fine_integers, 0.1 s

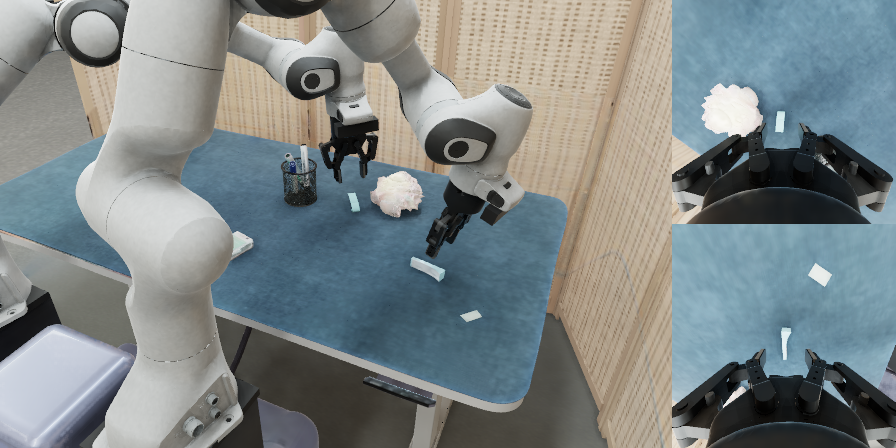R 471 -493 83, 1 26 -97, -98 21 4, 62. L 615 -223 105, 4 -6 -100, -70 71 -7, 50. Camera -378 -704 691, 74 39 -55, 46 -89 0
47065,-49327,8255,-18505,22995,2912,6168,61500,-22260,10479,-11946,28921,-1115,4965

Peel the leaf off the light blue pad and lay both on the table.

47065,-49327,8255,-18469,23029,2916,6181,62048,-22464,8386,-11190,29173,-833,4981
